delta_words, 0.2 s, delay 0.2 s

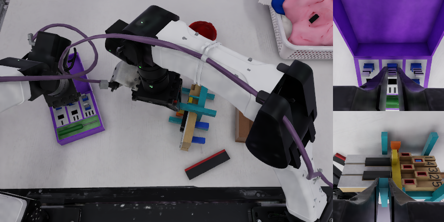R 23 579 268, 8 100 -2, 24 0 97, 12. L -259 645 313, -18 90 41, 93 1 37, 13. Camera 699, 1 92 40, 100 -1 0

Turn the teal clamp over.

R right 3 down 8 near 3 tipnear 1 cw 1 tipright 1 close 12 L right 0 close 13
